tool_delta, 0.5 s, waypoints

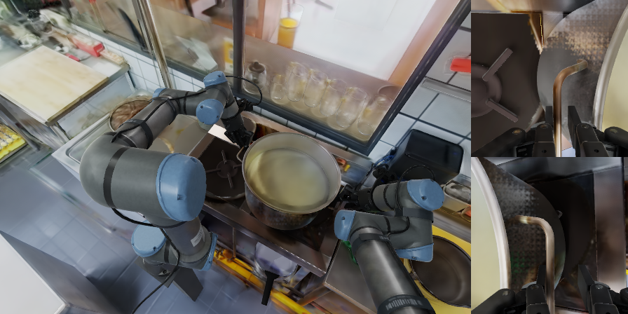R 382 820 402, -26 89 37, 76 42 -49, 32. L 38 805 632, 35 91 -22, 76 -42 -49, 17. Camera 1006, 0 81 59, 100 0 0

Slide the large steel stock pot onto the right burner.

R499506499499500500499 L500505502499500500499
